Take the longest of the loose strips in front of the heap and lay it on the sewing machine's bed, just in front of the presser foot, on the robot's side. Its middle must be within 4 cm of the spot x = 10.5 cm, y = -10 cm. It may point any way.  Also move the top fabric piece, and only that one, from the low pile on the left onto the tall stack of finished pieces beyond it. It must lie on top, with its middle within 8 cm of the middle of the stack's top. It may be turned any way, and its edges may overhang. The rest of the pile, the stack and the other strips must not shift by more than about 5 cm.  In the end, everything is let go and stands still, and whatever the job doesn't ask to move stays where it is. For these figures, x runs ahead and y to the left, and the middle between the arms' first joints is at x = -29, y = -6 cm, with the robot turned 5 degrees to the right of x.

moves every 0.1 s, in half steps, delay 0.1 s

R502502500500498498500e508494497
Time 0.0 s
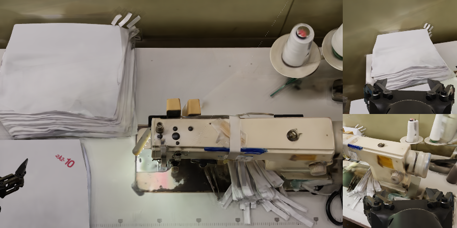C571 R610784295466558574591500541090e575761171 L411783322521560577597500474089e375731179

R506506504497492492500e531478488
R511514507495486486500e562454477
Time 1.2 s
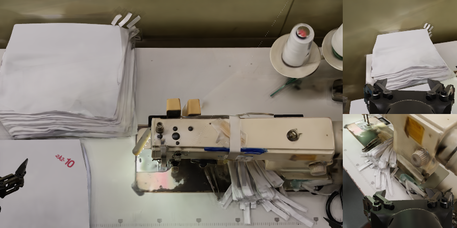C571 R601811298451575546560491579090e628707182 L411783322521560577597500474089e375731179

R464584447482486501500e538444597
R474566454486492501500e524464578
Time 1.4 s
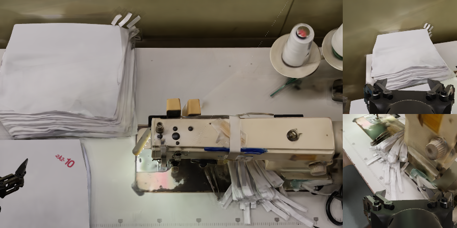C571 R597819294448576539556496582090e632700192 L411783322521560577597500474089e375731179

R482540469490494501500e514480549
R492520481494496500500e506492524
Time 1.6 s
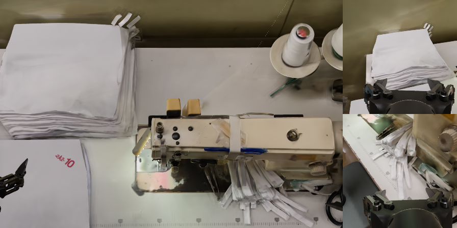C571 R594825290447577535555499584090e635697198 L411783322521560577597500474089e375731179

R498506496
R502504498
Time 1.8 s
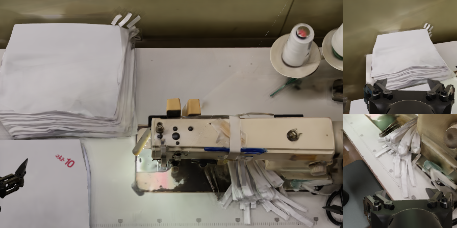C571 R594826289446578533554501584090e635696201 L411783322521560577597500474089e375731179

hold
hold
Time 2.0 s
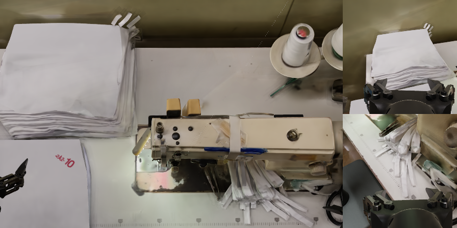C571 R594826289446578533554501584090e635696201 L411783322521560577597500474089e375731179

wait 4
R492516505500492500471
R483532509500484500471
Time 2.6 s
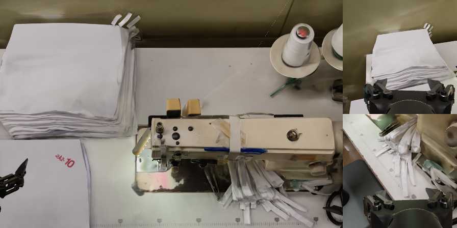C571 R593827289446577533552501585082e636696205 L411783322521560577597500474089e375731179

R481532512500488498460
R483526511498494498470
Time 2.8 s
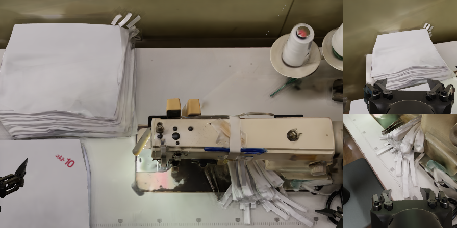C571 R592830290445577531549501587061e636695210 L411783322521560577597500474089e375731179

R485520507498498500473
R488520505500498498485
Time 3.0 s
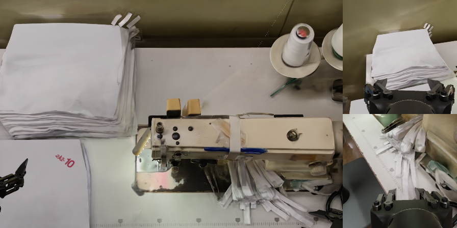C571 R590832292444578530548501588039e637694216 L411783322521560577597500474089e375731179

R490516501500498498493
R490510499
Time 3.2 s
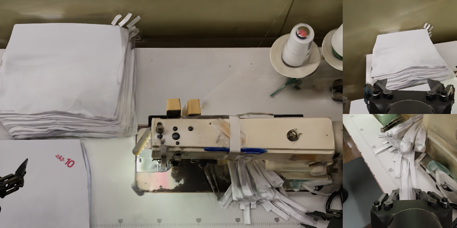C571 R589834292445578530548500588030e637694220 L411783322521560577597500474089e375731179

R496508498
R498508496
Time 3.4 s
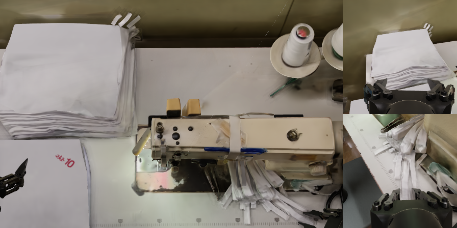C571 R588834293445577530548500588029e637694222 L411783322521560577597500474089e375731179

R501508492498500500472
R503508490496500498472
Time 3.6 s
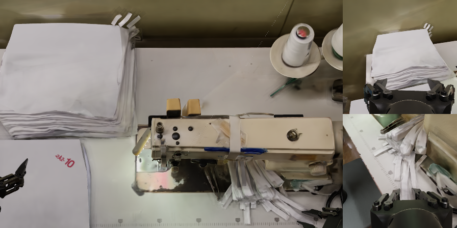C571 R588834294444577531548500588023e637693223 L411783322521560577597500474089e375731179

R503508490496500498483
R503506490498500498487
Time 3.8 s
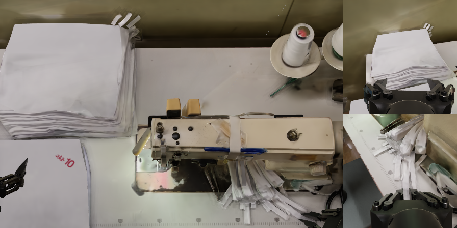C571 R588834294444577531548500588015e637693223 L411783322521560577597500474089e375731179

R503506490498500498487
R503506490498500498487
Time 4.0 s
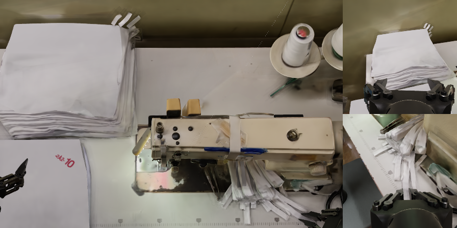C571 R588834294444577531548500588015e637693223 L411783322521560577597500474089e375731179

R505496490
R507486487
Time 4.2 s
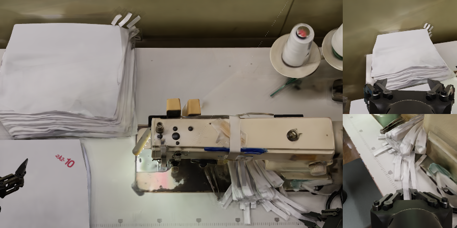C571 R588834293445578530548500588015e637694222 L411783322521560577597500474089e375731179

R515472491
R518458499
